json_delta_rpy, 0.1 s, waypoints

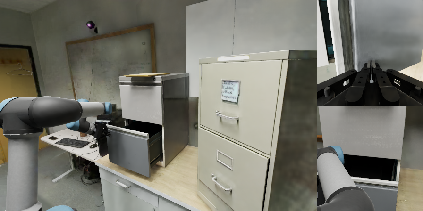R 522 344 292, 83 2 -56, -56 0 -83, 1. Camera -183 -561 739, 81 54 -23, 54 -84 -4

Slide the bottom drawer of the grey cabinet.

{"arm": {"position": {"x": 24.2, "y": 0.4, "z": -1.0}, "rotation": {"roll": 0.4, "pitch": -0.3, "yaw": 0.2}, "grip": 0.00}}
